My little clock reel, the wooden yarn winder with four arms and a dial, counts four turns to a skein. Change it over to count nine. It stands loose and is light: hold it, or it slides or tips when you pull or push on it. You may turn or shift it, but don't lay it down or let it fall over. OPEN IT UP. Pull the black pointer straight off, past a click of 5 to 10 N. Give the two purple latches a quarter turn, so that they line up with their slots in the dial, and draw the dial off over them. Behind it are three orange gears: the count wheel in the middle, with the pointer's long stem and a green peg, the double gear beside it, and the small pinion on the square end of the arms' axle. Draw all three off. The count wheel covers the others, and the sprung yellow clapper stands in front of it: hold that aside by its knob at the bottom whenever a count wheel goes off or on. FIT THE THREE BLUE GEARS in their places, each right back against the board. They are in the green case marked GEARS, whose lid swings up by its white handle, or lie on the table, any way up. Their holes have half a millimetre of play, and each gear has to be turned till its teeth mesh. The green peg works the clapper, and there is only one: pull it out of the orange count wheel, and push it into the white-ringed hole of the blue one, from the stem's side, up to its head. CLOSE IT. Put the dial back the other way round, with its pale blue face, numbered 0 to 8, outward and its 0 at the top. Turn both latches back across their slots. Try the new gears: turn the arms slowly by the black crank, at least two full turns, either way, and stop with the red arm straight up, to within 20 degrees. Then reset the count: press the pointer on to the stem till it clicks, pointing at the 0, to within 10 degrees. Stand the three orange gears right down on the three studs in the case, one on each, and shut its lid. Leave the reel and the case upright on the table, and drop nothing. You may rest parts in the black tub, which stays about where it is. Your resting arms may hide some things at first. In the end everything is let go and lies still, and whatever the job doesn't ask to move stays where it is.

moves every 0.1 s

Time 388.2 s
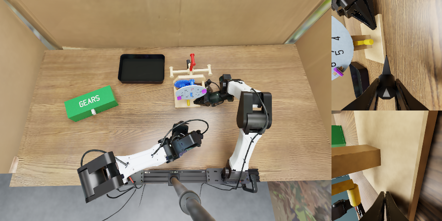C571 R537720336417555495555583505000 L519701302518564575497577436020

R516539487493498485500 L500479509514482478490
R516539487493498485500 L500481509513483478490
R516539487494498485500 L499484509511483479490
R516539487494498485500 L499487508510484479490
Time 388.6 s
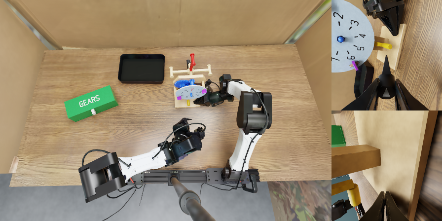C571 R537720336417555495555583505000 L522696304521548585524582448020

R516539487493498485500 L499489508510484479490
R516539486493498485500 L499490507509484479490
R516539487493498485500 L498491507508485479490
R516539487493498485500 L498491507508485478490
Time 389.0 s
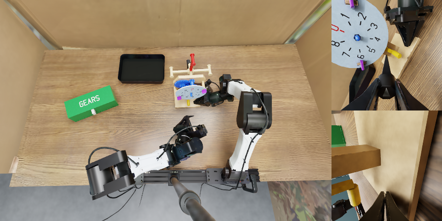C571 R537720336417555495555583505000 L524693306520535592549578460020

R516539487494498485500 L499491508508486478490
R516539487494498485500 L499492507508486478490
R516539487493498485500 L499492507507487478490
R516539486493498485500 L498493507506487478490
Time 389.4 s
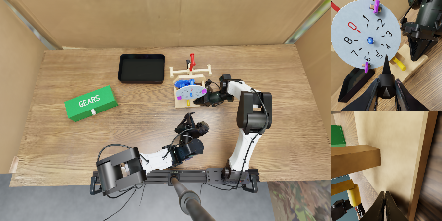C571 R537720336417555495555583505000 L527691309516522596570566473020

R516539487493498485500 L498493507506488478490
R516539487493498485500 L500492508506488477490
R516539487494498485500 L502491508505488476490
R516539487494498485500 L503490509505489476490
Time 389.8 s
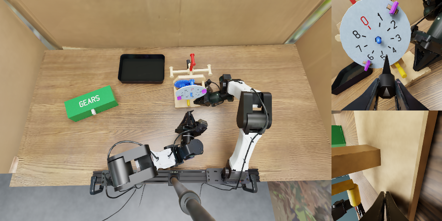C571 R537720336417555495555583505000 L527691311510514598585550484020

R516539487493498485500 L507484510506489473490
R516539486493498485500 L508483511506490472490
R516539487493498485500 L507485513506490472490
R516539487493498485500 L506486514505490472490
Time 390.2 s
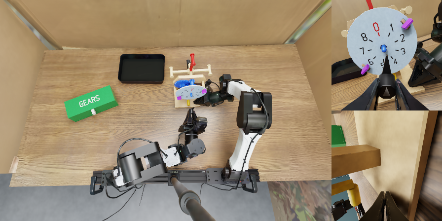C571 R537720336417555495555583505000 L529688313506507600595529493020

R516539487494498485500 L504488516504491475490
R516539487494498485500 L503488516504492477490
R516539487493498485500 L501489516503493482490
R516539486493498485500 L499491515502494487490
